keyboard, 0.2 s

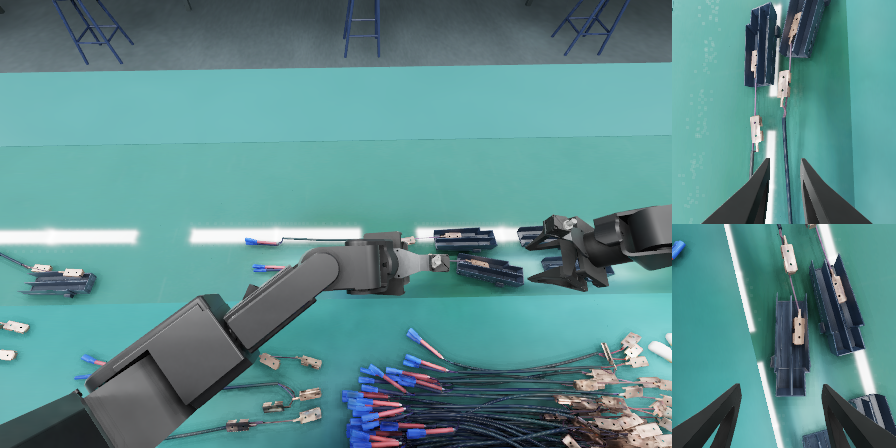R 362 512 213, -48 87 12, 24 -1 97, 61. L 121 525 223, 53 76 37, 3 42 -91, 23. Base. Camera 618, 0 87 50, 100 0 0

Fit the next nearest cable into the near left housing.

R> a2 L> d1 r2 w1
